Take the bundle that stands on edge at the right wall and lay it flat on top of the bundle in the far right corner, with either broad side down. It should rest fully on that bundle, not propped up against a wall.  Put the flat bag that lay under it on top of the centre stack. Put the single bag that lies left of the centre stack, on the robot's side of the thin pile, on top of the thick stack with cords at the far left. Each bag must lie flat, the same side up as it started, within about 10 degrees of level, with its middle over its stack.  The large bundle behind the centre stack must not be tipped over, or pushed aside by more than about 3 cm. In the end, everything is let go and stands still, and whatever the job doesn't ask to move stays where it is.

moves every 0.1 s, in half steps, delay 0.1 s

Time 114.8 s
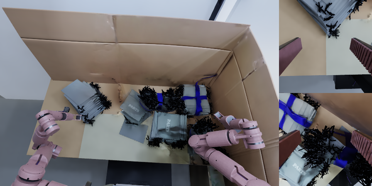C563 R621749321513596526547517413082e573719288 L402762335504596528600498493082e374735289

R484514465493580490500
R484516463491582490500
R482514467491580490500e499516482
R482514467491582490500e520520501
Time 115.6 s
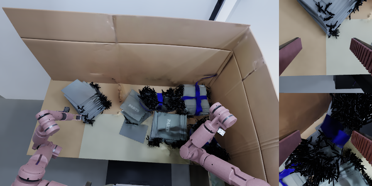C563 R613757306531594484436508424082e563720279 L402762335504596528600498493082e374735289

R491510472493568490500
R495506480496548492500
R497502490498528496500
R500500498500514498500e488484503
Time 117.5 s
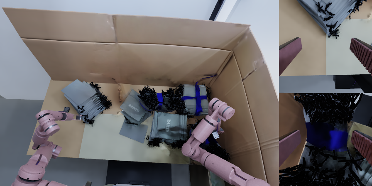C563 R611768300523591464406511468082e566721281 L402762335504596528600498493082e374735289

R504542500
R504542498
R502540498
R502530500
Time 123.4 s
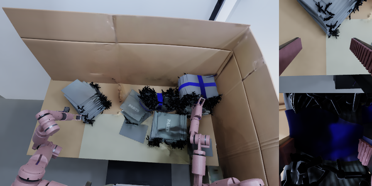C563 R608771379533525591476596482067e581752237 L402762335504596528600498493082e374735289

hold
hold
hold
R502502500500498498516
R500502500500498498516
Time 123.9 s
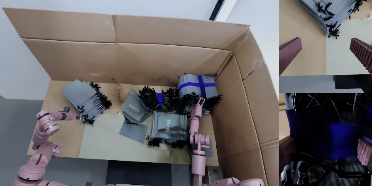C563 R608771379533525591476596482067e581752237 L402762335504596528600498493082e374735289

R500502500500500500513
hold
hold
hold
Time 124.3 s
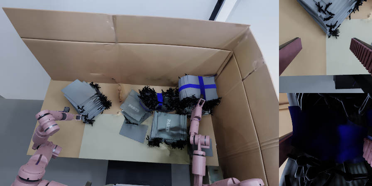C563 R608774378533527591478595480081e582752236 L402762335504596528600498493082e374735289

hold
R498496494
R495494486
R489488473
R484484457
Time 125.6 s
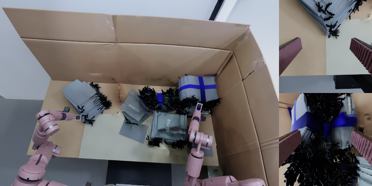C563 R600767353537569562488570430081e568743244 L402762335504596528600498493082e374735289

R486494467432472498500e517452639
R494498460436460495500
R499506450440452503500
R501512444446448511500
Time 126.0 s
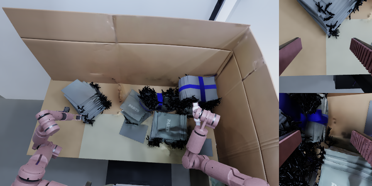C563 R597769342528593526513523404081e568732271 L402762335504596528600498493082e374735289

R509524433456450510500
R518538423462452510500
R531556410468460504500
R543570400474468497500
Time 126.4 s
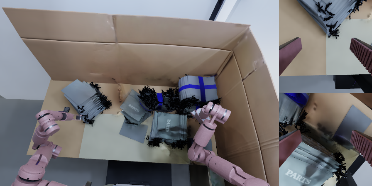C563 R600775327516599502549494413081e576733277 L402762335504596528600498493082e374735289

R543570404474472497500
R539566410474476499500e511538447
R529548434482484501500e494522460
R514528459490492503500
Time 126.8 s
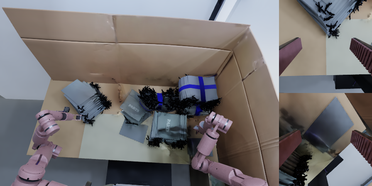C563 R609789307518598487566479428081e582743267 L402762335504596528600498493082e374735289

R507514482494496500500
R504504496
hold
hold
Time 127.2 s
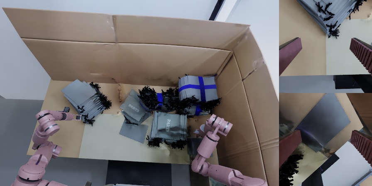C563 R610792303517597484568476430081e582744264 L402762335504596528600498493082e374735289

hold
R500506500500500500460
R500510500500500500460
R500522498500500500460
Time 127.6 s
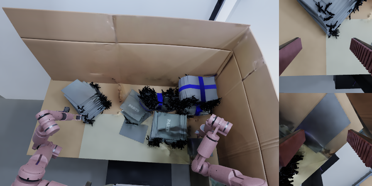C563 R610792304518597484568476431062e581745264 L402762335504596528600498493082e374735289

R502534500500500500460
R502540498500500500464e487502483
R502542498500500500478e487504483
R500542498
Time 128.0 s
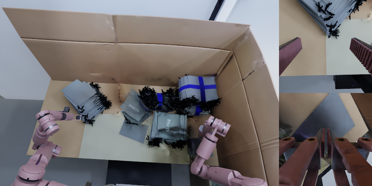C563 R611800304518597485568477430002e580746261 L402762335504596528600498493082e374735289

R502540500
R502536498
R500534498
R500528498
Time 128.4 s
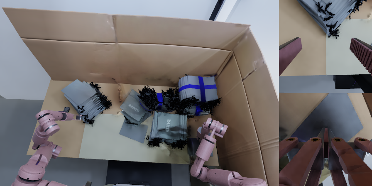C563 R611808305518597485568477430000e580747258 L402762335504596528600498493082e374735289

R500524498
R500518498
R500510498
R500504500
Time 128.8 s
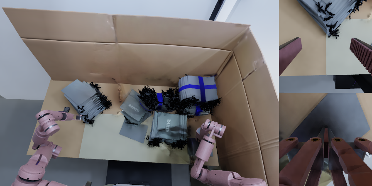C563 R611813304518597485568476430000e580747257 L402762335504596528600498493082e374735289

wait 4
R500502500
R500504500
hold
R500504500
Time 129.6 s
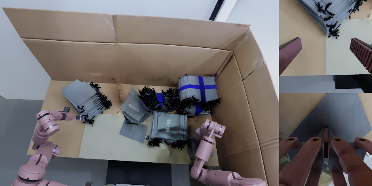C563 R611813304518597485568476430000e580747257 L402762335504596528600498493082e374735289

R500504500
R500504500
hold
R499502488
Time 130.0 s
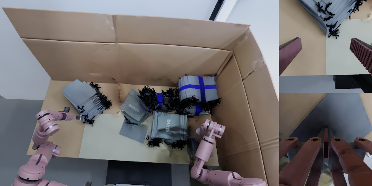C563 R611814304518597485568476430000e580748256 L402762335504596528600498493082e374735289

R499502476
R499502472
R498502470
R498502470
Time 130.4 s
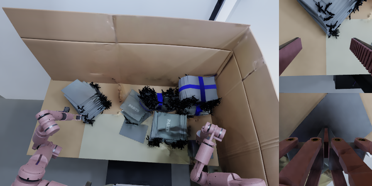C563 R612814300518597485567477430000e580749252 L402762335504596528600498493082e374735289

R499502472
R497502474e511510475
R499502472e515512473
R502500470
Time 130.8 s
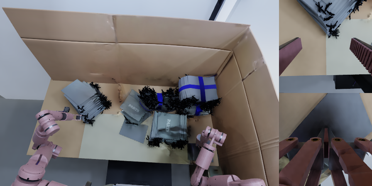C563 R611814295518597486568477430000e580750248 L402762335504596528600498493082e374735289

R498500470
R499500472
R499500474
R499502484e515508483
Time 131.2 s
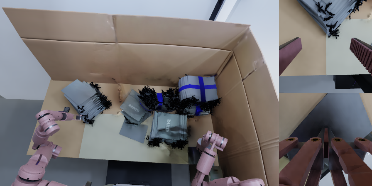C563 R611814288518597485567477429000e580751241 L402762335504596528600498493082e374735289

R499502486e517508485
R501500482
R499500480
R499500482
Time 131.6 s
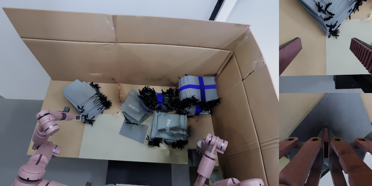C563 R611814285518597485567477430000e582752237 L402762335504596528600498493082e374735289

R499500484
R499502486e515506485
R499502486e517506485
R503500488
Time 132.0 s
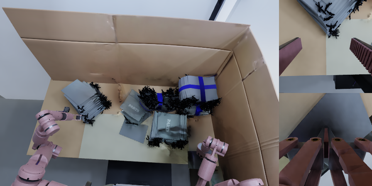C563 R610814281518597485567477430000e583753234 L402762335504596528600498493082e374735289

R499500488
R499500490
R500500492
R500500492
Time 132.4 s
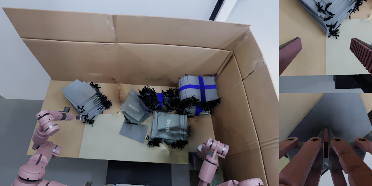C563 R611814279518597485567476430000e584753232 L402762335504596528600498493082e374735289

R500502492e514504491
R500502496e516506495
R502488500
R500476500
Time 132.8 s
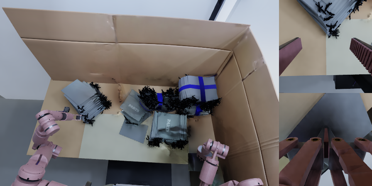C563 R610814277517597484567477430000e585753231 L402762335504596528600498493082e374735289

R500484502
R502498502
R500504502
R500504500
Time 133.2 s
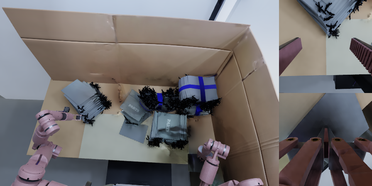C563 R609812277517597484567476430000e585754231 L402762335504596528600498493082e374735289

R500500500
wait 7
R500494496498496496540
R500488492496490494540
R499482486491474484532
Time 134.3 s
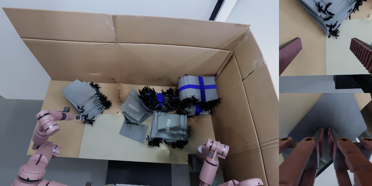C563 R610811276519597484568475431008e585754231 L402762335504596528600498493082e374735289

R499478480485460475512
R497482478484448465500
R497488478484442459500
R491490476488438457500
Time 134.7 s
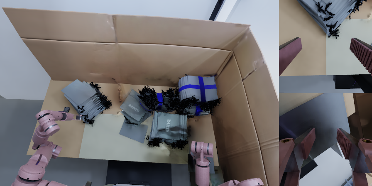C563 R610807273541590483578456455040e587753228 L402762335504596528600498493082e374735289

R495488476492438454500
R488492469494436458500
R486494465498434460500
R480500455500432464500
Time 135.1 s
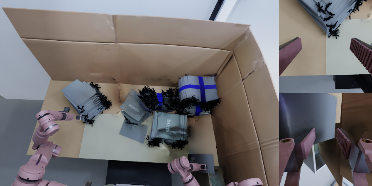C563 R608805266575566509566425499040e592751215 L402762335504596528600498493082e374735289

R475508447500430468500
R457512452503428474500
R444518455505428478500
R445526477507438482500
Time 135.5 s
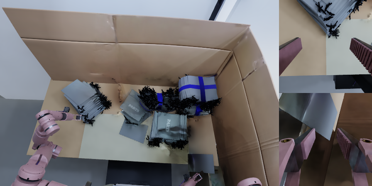C563 R601806257572548551540412525040e600749203 L402762335504596528600498493082e374735289

R452532497507450486500
R479528521509468489500
R510526538511484489500
R520518541510494491500
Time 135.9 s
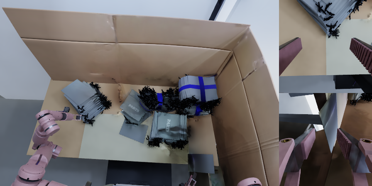C563 R594813257555537575521407530040e601748201 L402762335504596528600498493082e374735289

R524512535506500496500
R515506523
R509502514
R504502506
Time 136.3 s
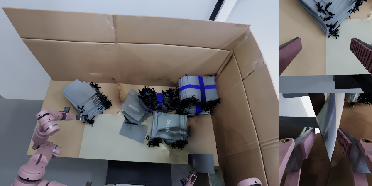C563 R597815264555532577519405526040e601749205 L402762335504596528600498493082e374735289

hold
hold
hold
R500500500500500500461
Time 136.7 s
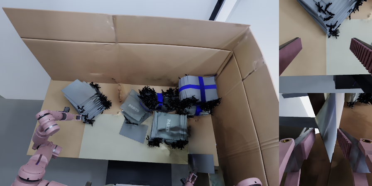C563 R598815264555532577519405526040e602750205 L402762335504596528600498493082e374735289

R500500500500500500461
R500500500500500500474
R500498500502500500493
R500500500500500500492
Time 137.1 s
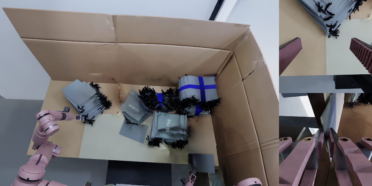C563 R598815265555531577518405526009e602750205 L402762335504596528600498493082e374735289

R500500500500500500492
R500496500
R500492498
R500474500
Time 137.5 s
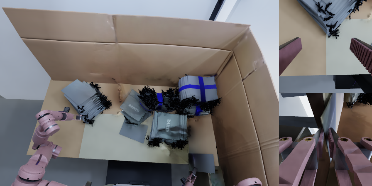C563 R598814265555531577517405525008e602750205 L402762335504596528600498493082e374735289

R500458502504500498493
R500448502508500496495
R500442504508500494500
R500458504506500496500
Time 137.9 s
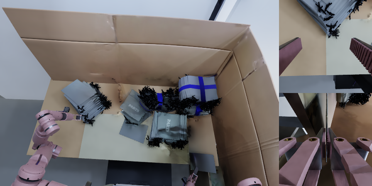C563 R598804266556527578516404522002e605749204 L402762335504596528600498493082e374735289

R500474502
R500486500
hold
hold
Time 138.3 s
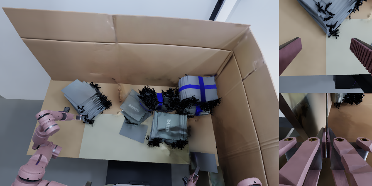C563 R598799266557525579515403520002e607749203 L402762335504596528600498493082e374735289

hold
R490486503504494496499
R478472505506490496499
R455448514510482493499
R435426523514474491499
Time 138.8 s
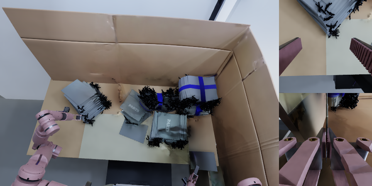C563 R595794267552520583510402517002e607749203 L402762335504596528600498493082e374735289

R420434540514472493499
R409444555514472495499
R400462573510472497499
R396480586506472498499
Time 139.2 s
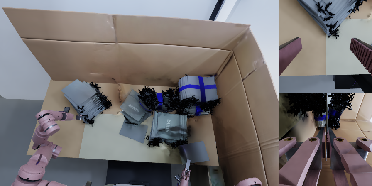C563 R576781277534510594502400509002e607750207 L402762335504596528600498493082e374735289

R403486589506474500499
R408492587506476500499
R432506578504480500499
R458516568502484500499
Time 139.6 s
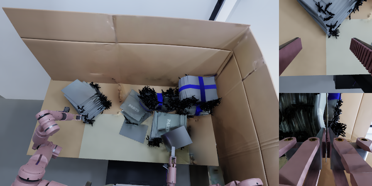C563 R555779296515506599501400506002e603753217 L402762335504596528600498493082e374735289

R480522547502490500499
R498528530
R501520514
R500510504
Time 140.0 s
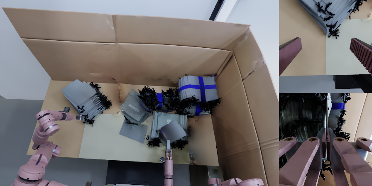C563 R551784305508505600501400505002e603754224 L402762335504596528600498493082e374735289

R500504500
hold
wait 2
R500502500500500498540
R500502500500500498540
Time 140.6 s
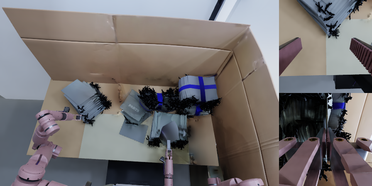C563 R551785305508505600501400505006e602754224 L402762335504596528600498493082e374735289

R500500500500500500532
R500500500500500500512
hold
hold
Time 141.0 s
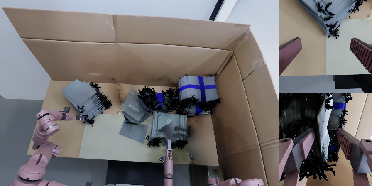C563 R551785305508505600500400505041e602754224 L402762335504596528600498493082e374735289

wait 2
R500500494
R499502486
R498502468
R496502454
R493502444
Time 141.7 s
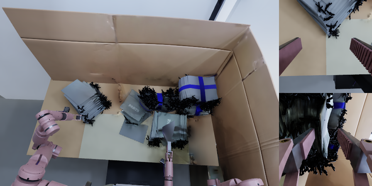C563 R551786301509505599500400505041e601754222 L402762335504596528600498493082e374735289

R495500438
R496500454
R496498470
R499498484
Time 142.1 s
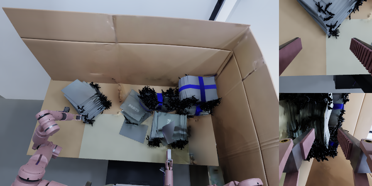C563 R551786290509505599499400505041e599752216 L402762335504596528600498493082e374735289

R500500496
hold
hold
L516506499502510504500
L534514496504518508500
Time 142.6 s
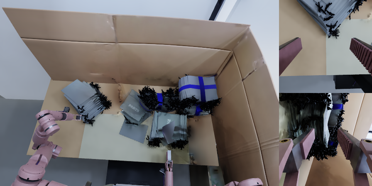C563 R550785289509505599499400505041e599752215 L402762335504596528600498491082e374735289

L568528490511538513500
L599538487513556519500e494498508
L619548478513568525500e509494520
L627554479518574529500
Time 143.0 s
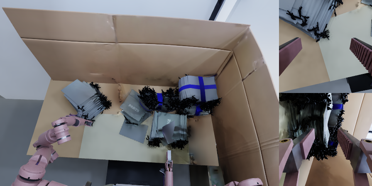C563 R550785289509505599499400505041e599752215 L419768334503593535591512460082e376736290

L633554479519574527500
L631552479519574527500
L631552481517574527500e588548465
L631548483517572527500e606580416
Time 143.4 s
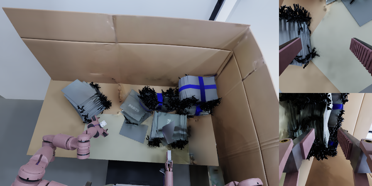C563 R550785289509505599499400505041e599752215 L448780331507588547550537422082e386738293

L639552477517570523500
L635554477517570525500
L621550480515564523500e565528437
L611542482513558519500e554516453
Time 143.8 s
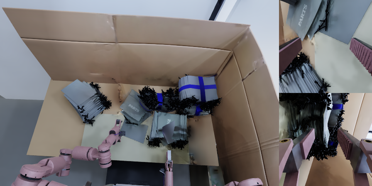C563 R550785289509505599499400505041e599752215 L477790327518583552493554416082e405749278

L577528488511540513500
L544520494507524510500
L522508497502512504500e511504487
L504500500e507506484
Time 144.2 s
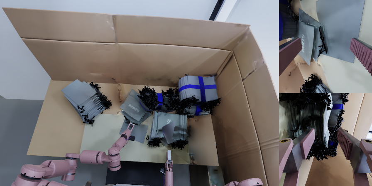C563 R550785289509505599499400505041e599752215 L491796325524582552466557426082e412751274

hold
hold
hold
L502504504500500500460
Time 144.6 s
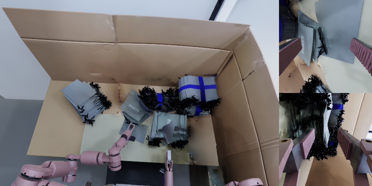C563 R550785289509505599499400505041e599752215 L492797325524582552466557425082e412752272

L502510508500500500460
L505520516500500500460e511508471
L507528524500500500460e514510465
L507536522498498500462
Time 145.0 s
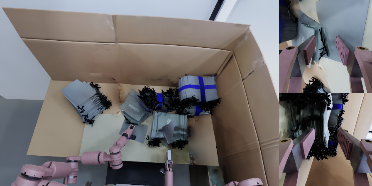C563 R550785289509505599499400505041e599752215 L493799328525582552466558426031e413752269

L507536524500500500476
L503536520500500500495e511504477
L501536514e514508465
L500534504
